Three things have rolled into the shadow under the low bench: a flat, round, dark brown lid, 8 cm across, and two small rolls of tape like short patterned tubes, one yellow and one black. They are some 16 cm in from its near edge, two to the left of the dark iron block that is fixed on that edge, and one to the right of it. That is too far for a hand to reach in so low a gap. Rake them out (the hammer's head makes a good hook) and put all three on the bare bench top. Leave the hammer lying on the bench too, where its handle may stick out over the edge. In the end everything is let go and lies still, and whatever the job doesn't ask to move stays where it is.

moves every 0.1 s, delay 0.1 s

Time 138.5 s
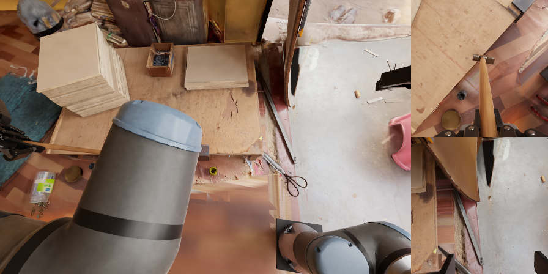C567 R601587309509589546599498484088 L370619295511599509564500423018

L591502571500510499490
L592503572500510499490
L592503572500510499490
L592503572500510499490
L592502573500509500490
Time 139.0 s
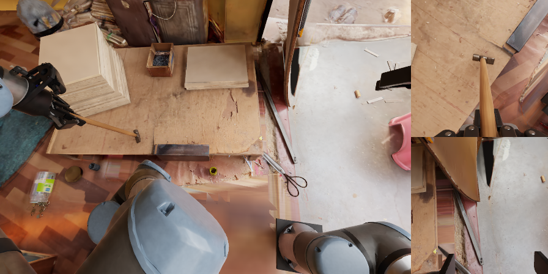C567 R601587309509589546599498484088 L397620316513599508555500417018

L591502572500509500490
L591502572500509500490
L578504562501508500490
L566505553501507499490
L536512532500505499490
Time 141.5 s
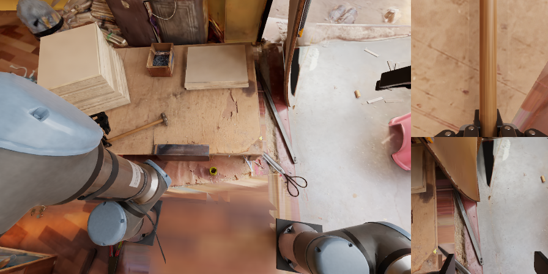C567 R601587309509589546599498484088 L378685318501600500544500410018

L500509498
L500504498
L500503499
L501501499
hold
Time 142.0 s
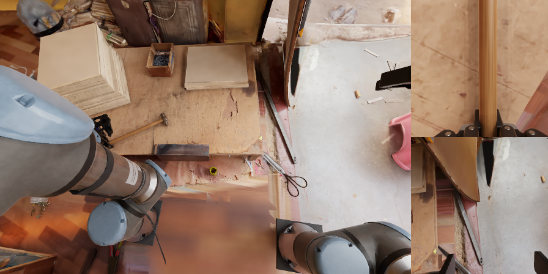C567 R601587309509589546599498484088 L378688318500600500544500410018

hold
hold
hold
R488511497499500501478 L500499500500500500535
R476521494498499502478 L500498500500500501535
R456540488496498502478 L499499500500500501535
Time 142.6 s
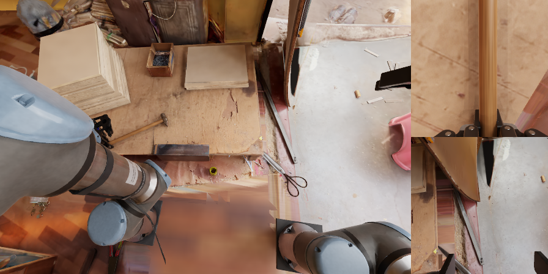C567 R600588309508589545599499484088 L378688317501600500544500410018

R439555483495498502490 L499499500500500501535
R427566480494497502488 L499484500500499500527
R419573477493497501500 L498469499500498500511
R416577476492497501500 L489465493501490498513
R414579475492497501500 L480465488502482497513
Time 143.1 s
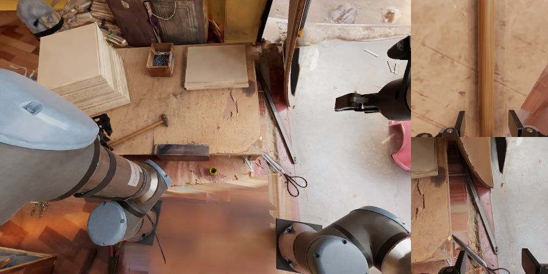C567 R582603305505591541599500487066 L378685317500600500544500410053

R413580475492497500500 L468476480503471496513
R413580475492497500500 L459486474504463495513
R412580474492497500500 L453494470505457495500
R412580474492497500500 L449499468506453495500
R412580474492497500500 L447502466506451495500
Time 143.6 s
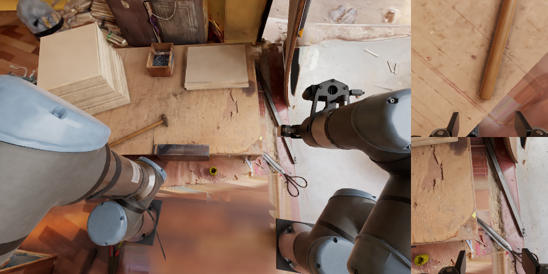C567 R553629298503595532600500490066 L367679311504600504572500431066

R412580474492497500500 L446504466507451496500
R412580474492497501500 L446509465507451496500
R412580474492497501500 L446514465508451497500
R414582474492497501500 L453535470507457498500
R415583475493497500500 L460554475506463499500
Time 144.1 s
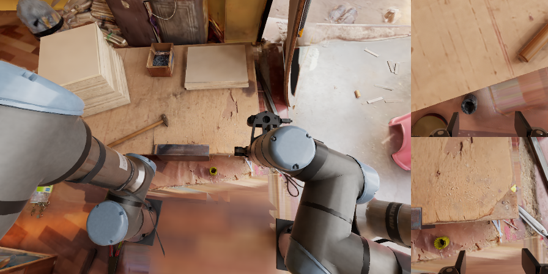C567 R527653291502597525600500493066 L351681301503599513597500475066

R421588479493497500500 L473565483504475499500
R427593483494498500500 L483569490503484499500
R439598490495498500500 L492553495501492499500
R448603496497499500500 L497537498501496499500
R462594500 L499521499
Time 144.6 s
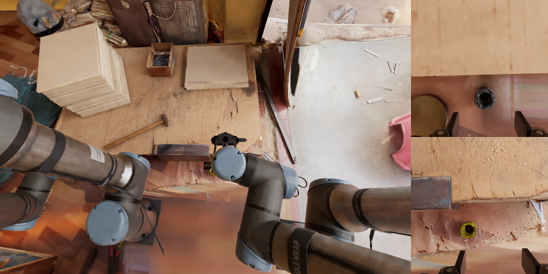C567 R506677287501598519600500496066 L344697297501599517600500495066

R472585503 L500511500
R483561503 L500506500
R490540502 L500503500
R495522501
R498511500
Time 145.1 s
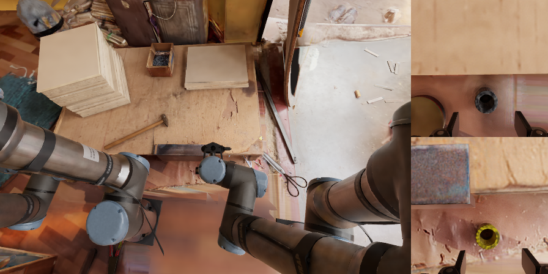C567 R497699287501598518600500496066 L344701297501599517600500496066

R499505500
R500503500
hold
hold
hold
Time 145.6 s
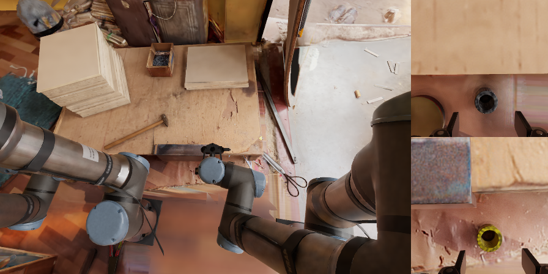C567 R497701288501598518600500496066 L344701297501598517600500496066

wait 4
R499509502 L500510501
R499519504 L501521503
R498531507 L502533504
R499540508 L503542506
R499542509 L503543506
R499541508 L503541506
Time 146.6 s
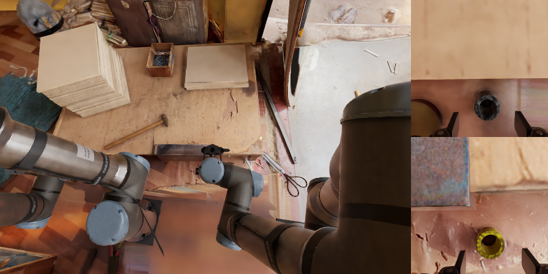C567 R497707289501598518600500496066 L344707298501598517600500496066

R499531506 L502531505
R499521504 L502522503
R499513503 L501513502
R499507502 L501507501
R499503501500500500460 L501503500500500500460
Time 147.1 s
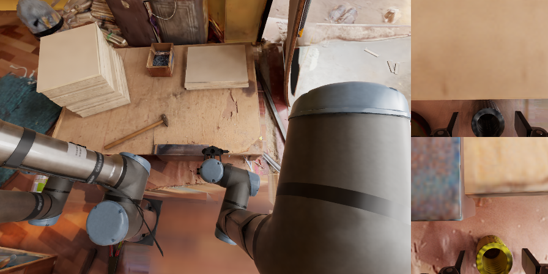C567 R497716290501598518600500496066 L344716299501598517600500496066

R500501501499500500460 L501501500500500500460
R500499500499500500460 L501500500500500500460
hold
R500498500500500500460 L501499500500500500460
R500497500500500500460 L500499500500500500463
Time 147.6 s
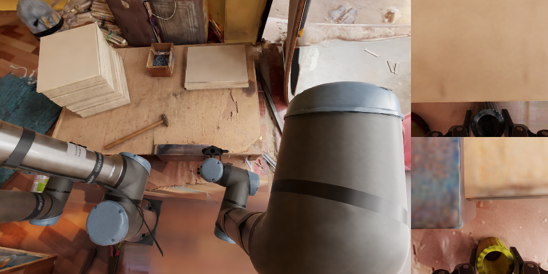C567 R497717291501599517600500496039 L344716299501598517600500496035

R501481499500500500463 L500486500500500500467
R501468499500500500463 L500472499500500500467
R501445498500500500463 L500449498500500500467
R501428497 L500431498
R501415496 L500417497
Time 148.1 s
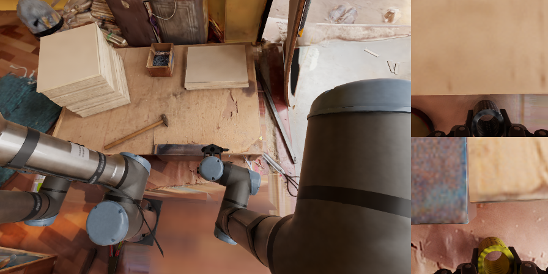C567 R497710290501599517600500496037 L344711299501598517600500496033

R500407496 L499408497
R500414496 L500415497
R501423496 L500424497
R501445496 L500446498
R501464497 L500465498
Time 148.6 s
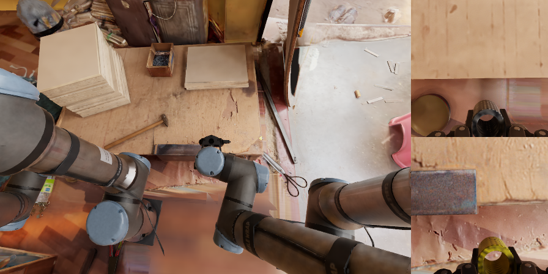C567 R497686290501599517600500496037 L344686298501598517600500496033

R501479498 L500480499
R501489498 L499490499
R501494499 L499495500
R500497499 L499497500
L499498500
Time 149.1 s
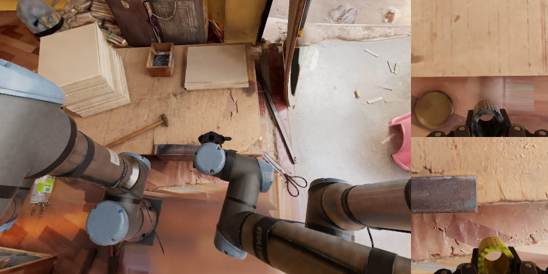C567 R497679289501599517600500496037 L345680298501598517600500496033

hold
hold
hold
hold
hold
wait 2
